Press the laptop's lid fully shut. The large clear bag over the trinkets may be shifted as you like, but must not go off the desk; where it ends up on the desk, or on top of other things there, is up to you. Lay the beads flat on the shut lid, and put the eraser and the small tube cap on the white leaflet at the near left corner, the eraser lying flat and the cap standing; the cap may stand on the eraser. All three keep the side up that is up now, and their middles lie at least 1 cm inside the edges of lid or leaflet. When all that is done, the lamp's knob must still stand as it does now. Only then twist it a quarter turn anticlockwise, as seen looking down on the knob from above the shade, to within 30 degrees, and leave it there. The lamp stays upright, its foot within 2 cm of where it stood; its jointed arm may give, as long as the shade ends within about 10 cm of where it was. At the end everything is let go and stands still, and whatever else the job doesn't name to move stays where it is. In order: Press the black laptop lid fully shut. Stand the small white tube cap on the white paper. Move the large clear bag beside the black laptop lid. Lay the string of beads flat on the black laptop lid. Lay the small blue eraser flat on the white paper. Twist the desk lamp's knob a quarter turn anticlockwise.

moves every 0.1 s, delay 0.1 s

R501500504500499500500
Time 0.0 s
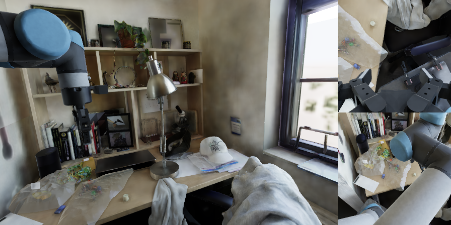C511 R432544371501600502557501418085

R504500514500495500500
R508501530500489500500
R511504547499483500500
R512509563499478500500
R510516576499474500500
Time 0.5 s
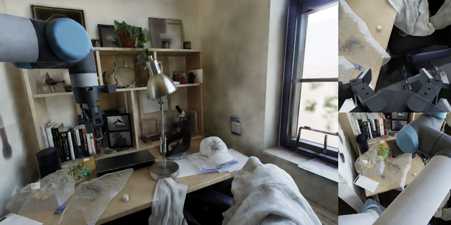C511 R435544383501600502569500427085

R506524588499470500500
R499536597499468500500
R491548602499466500500
R481559603499465500500
R472569601499465500500
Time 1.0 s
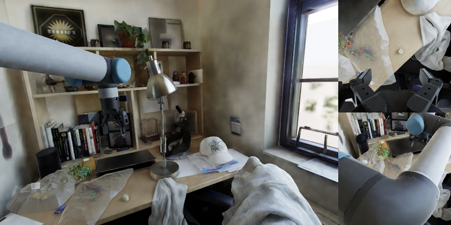C511 R436559425501600501595500468085

R464576594499467500500
R458582584499469500500
R455581571499471500500
R455577558499474500500
R460567544499479500500
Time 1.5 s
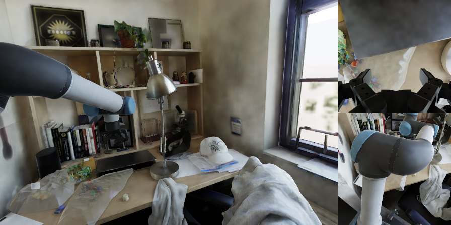C511 R419593465500600501598500517085

R468553531499484500500
R479534517499490500500
R490516506499496500500
R496505501
R499502500
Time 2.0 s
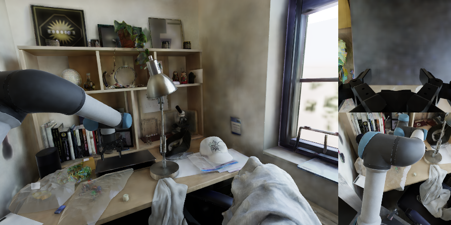C511 R408610476500600500594500535085

R499503499
R499503498
R499503498
R499502499
hold
hold
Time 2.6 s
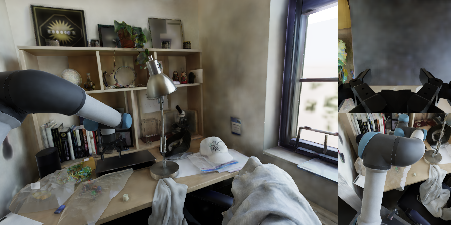C511 R408611476500600500594500535085

hold
hold
R500504499500499501460
R500508499500499501460
R500508499500499501460
R501508500500500500460
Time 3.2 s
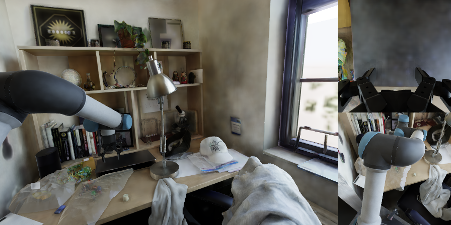C511 R408612475500600500593501536063

R501509500500500500460
R501511500500500500460
R500512500500500500469
R501510501501500500483
R501510501
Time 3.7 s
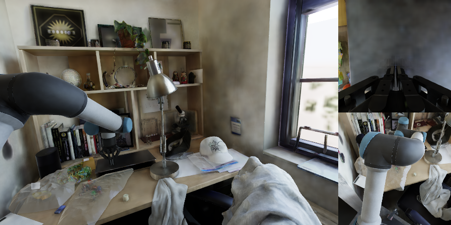C511 R408617475500600500593500536003

R501508500
R500507500
R500505500
R501505500
R501505500
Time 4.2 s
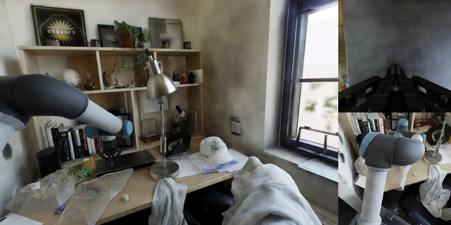C511 R408620475500600500593500536001

R501505500
R501504500
R501504500
R501504500
R501505501
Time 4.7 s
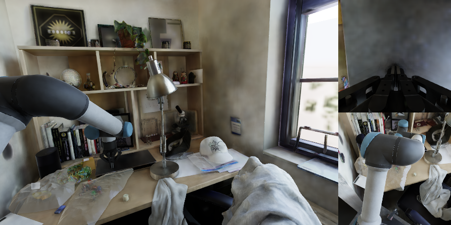C511 R408621475500600500593500537001

R501505501
R501504500
R501503500
R501504500
R501504501
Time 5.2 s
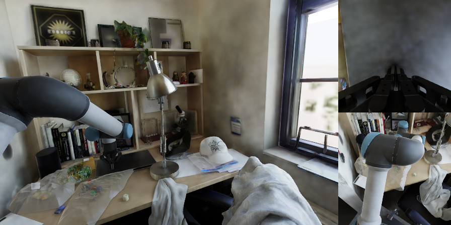C511 R408623475500600500593500537001

R501504501
R501504501
R501504501
R500504500
R500500500
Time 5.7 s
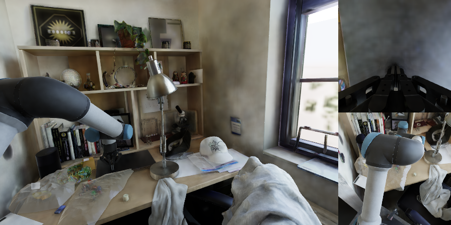C511 R407625475500600500593500537001

R500500500
R500502501
hold
R500500500
R500499502
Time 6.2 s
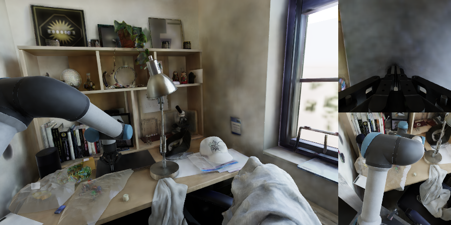C511 R407625474500600500593500537001

R500498501
R500498500
R500498500
R501487500500500500540
R501477500500500500540
R501470501500500500540
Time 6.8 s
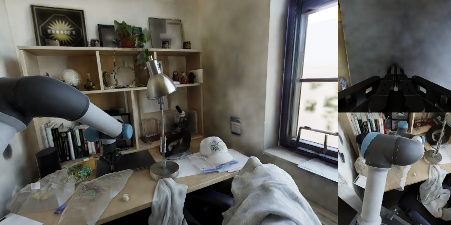C511 R407623474500600500593500537007

R501470502500500500540
R501479502501500500540
R501488501501500500540
R501495501501500500537
R501495502501500500525
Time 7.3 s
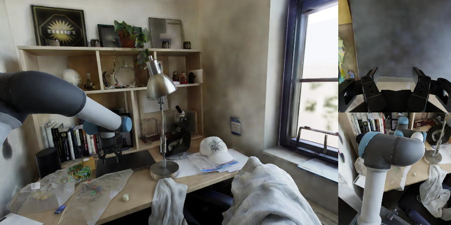C511 R407615474500600499593501537066

R501495502501500500513
R501495502
R501497501
R501498501
hold
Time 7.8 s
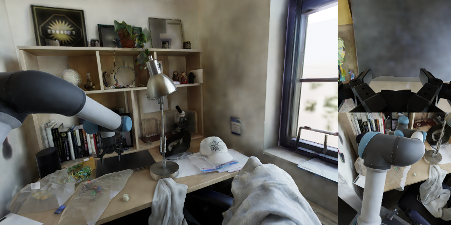C511 R407614474500600500593500537085

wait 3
R504499497500502500500
R516499486500508500500
R532500470500517500500
R546500453500525500500
R552501439500531500500
R553502428500535500500
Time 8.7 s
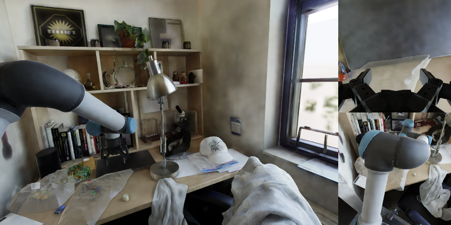C511 R420614463500600500599500515085

R549505420500538500500
R542506417500537500500
R533507420500535500500
R523507429499530500500
R514506444499524500500
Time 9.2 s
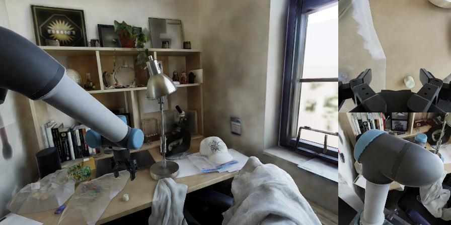C511 R440616427500600500591500459085

R507505463500515500500
R503503483500506500500
R501502495
R499502499
R499503498
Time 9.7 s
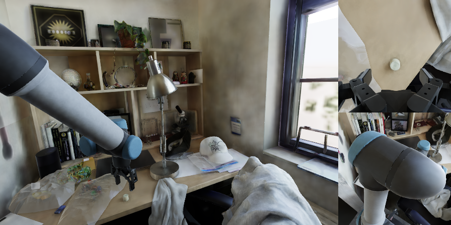C511 R443617415500600500583500444085

R499503498
R499502499
hold
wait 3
R500507500500500500461
R499512500500500500461
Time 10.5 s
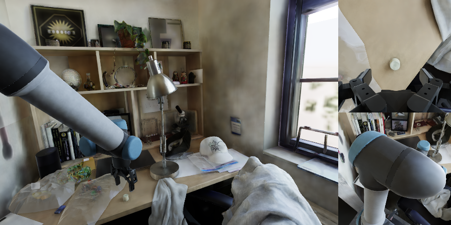C511 R443617415500600500583500444085

R499517500500501500462
R499516500500501500476
R500513500500500500491
R500510500
R500508500
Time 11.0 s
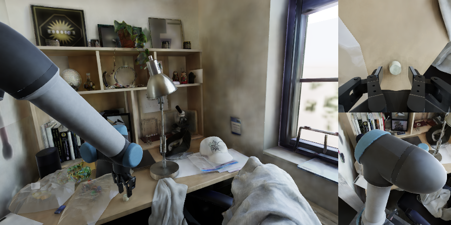C511 R443624415500600500583500444046

R500508500
R500506500
R500505500
R500503500
R500502500
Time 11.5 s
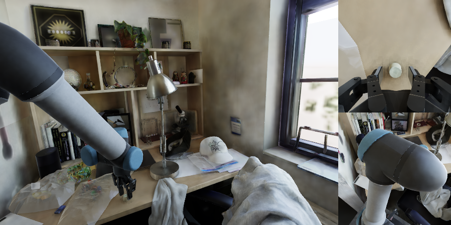C511 R443626415500600500583500444046

hold
R500501500500500500460
R500500500500500500460
R500500500500500500460
R500500500500500500469
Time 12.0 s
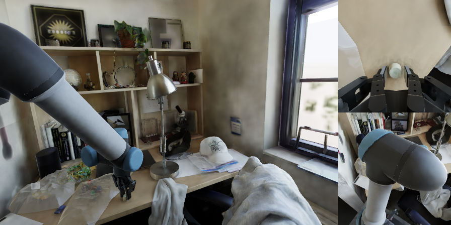C511 R443627415500600500583500444026

R500500500500500500479
R500500500500500500478
R500500500500500500478
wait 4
R500482501
R500465501
R500451501
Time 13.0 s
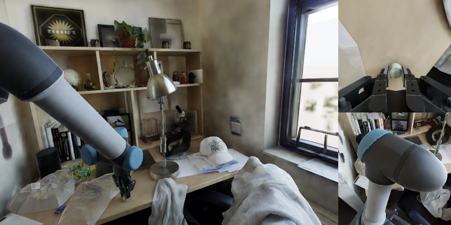C511 R442624415500600500583500444022

R500451501
R501467501
R501484501
R501497501
R500497501
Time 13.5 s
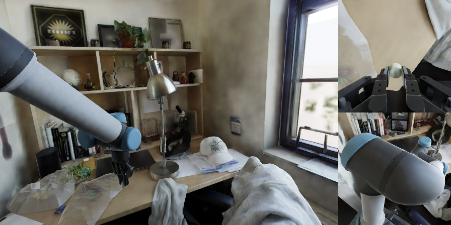C511 R442610415500600500583500444022

R501497501
R500498501
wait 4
R489501500
R459504498
R418508492
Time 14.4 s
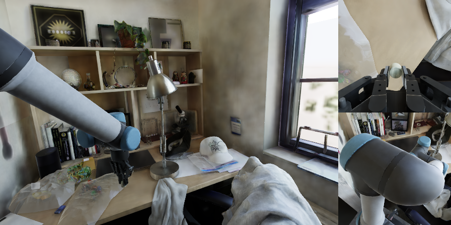C511 R440610415500600500583500444022

R383512480
R364514464
R362515446
R373515433
R395514428
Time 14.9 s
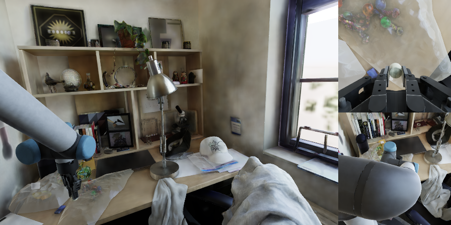C511 R386615400500600500583500444022

R422512435
R454508455
R481504479
R496501494
hold
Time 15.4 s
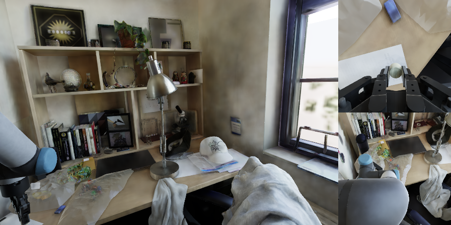C511 R360619379500600500583500444022

hold
R500501498
R500501498
R499501499
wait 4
R500507500
R500513500
R500516500
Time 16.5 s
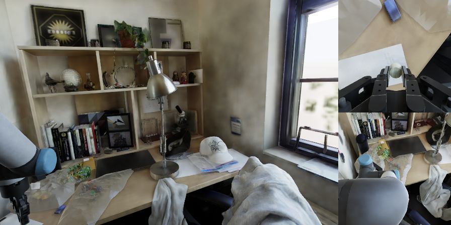C511 R360620379500600500583500444022

R500513500
R500511499
R500509499
R500508499
R500505499
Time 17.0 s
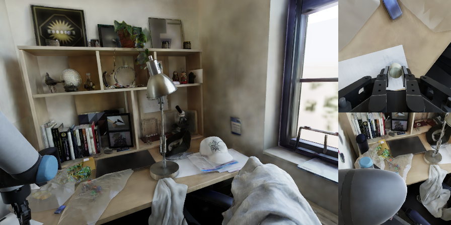C511 R360625379500600500583500444022

R500503499
R500502499500500500520
R500501500500500500520
R500501500500500500520
R500500500499500500514
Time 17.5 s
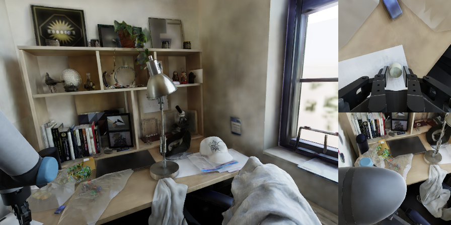C511 R360626379500600500583500444034

hold
hold
hold
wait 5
R500485500
R500470500
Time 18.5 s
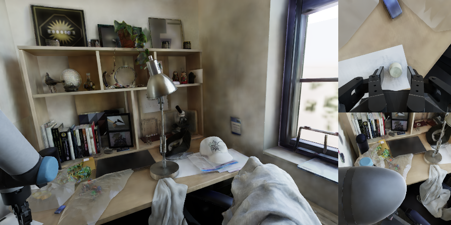C511 R360626379500600499583500444042

R500456501501500500540
R500453501501500500540
R500468501501500500540
R500486501500500500531
R500499501500500500519
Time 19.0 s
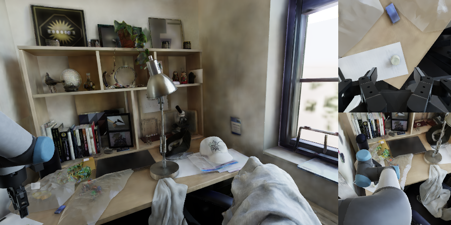C511 R360610379500600500583500444072

R500499500500500500507
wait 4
R501500501
R505501504500497500500
R511502507500494500500
R518503511500490500500
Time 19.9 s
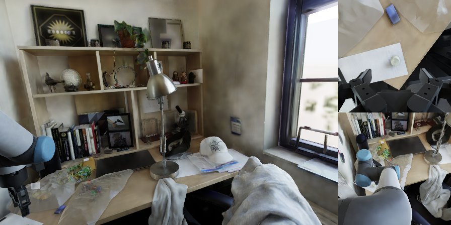C511 R361610380500600499584500446085

R524504515500488500500
R529506517500486500500
R533506518500484500500
R536507518500483500500
R540507517500481500500
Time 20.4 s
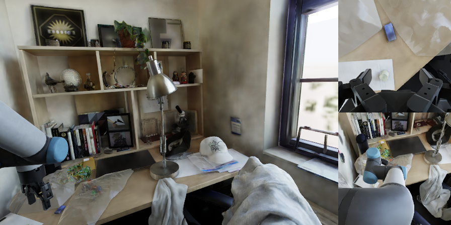C511 R372612386500600500594500465085

R542508517500481500500
R543507515500480500500
R543508513500481500500
R542507511500482500500
R540507509500483500500
